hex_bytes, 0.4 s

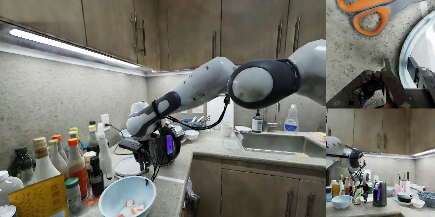R -110 406 625, 2 100 -1, -81 3 59, 32. Camera 426, -1 15 99, 100 4 0

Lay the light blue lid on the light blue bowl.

800807802800800800A46
